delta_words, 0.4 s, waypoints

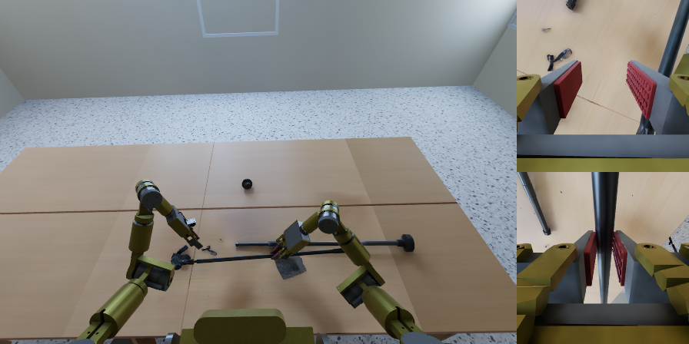R 37 1010 504, -55 83 -6, 11 0 -99, 16. L -291 965 545, 34 94 -7, 45 -22 -87, 44. Camera 1213, -2 71 70, 100 3 0

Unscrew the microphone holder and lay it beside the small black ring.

R right 111 up 63 away 6 tipnear 6 ccw 2 tipleft 3 close 16 L right 78 up 104 near 50 tipnear 2 cw 7 tipright 13 open 1
